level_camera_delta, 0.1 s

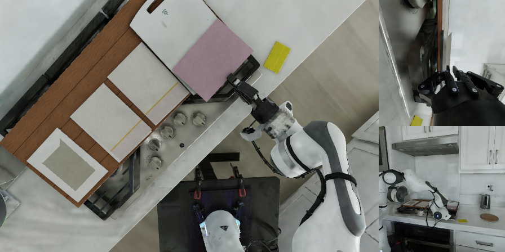R 156 660 39, -71 18 68, -13 -98 12, 14. Camera 759, 4 99 -16, 100 -4 0

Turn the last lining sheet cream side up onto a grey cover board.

R500501498500500501500
